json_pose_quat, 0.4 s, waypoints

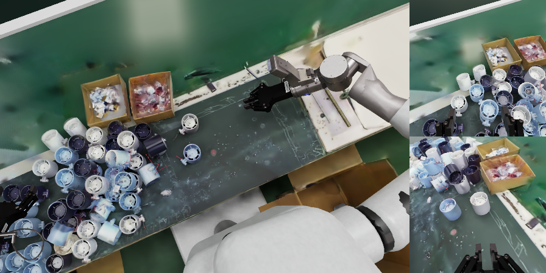R 379 -196 145, 21 81 -54, 90 -38 -22, 13. L 365 444 285, 76 -29 -58, -38 -92 -4, 70. Camera 152 48 983, 21 -9 -97, -40 -91 0
{"right": {"position": [0.379, -0.196, 0.145], "rotation": [0.340, -0.759, -0.442, -0.336], "gripper": 0.013}, "left": {"position": [0.365, 0.444, 0.285], "rotation": [0.072, 0.871, -0.181, 0.452], "gripper": 0.070}}

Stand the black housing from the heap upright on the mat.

{"right": {"position": [0.369, -0.187, 0.146], "rotation": [0.355, -0.735, -0.468, -0.338], "gripper": 0.012}, "left": {"position": [0.422, 0.304, 0.262], "rotation": [0.164, 0.829, -0.323, 0.426]}}
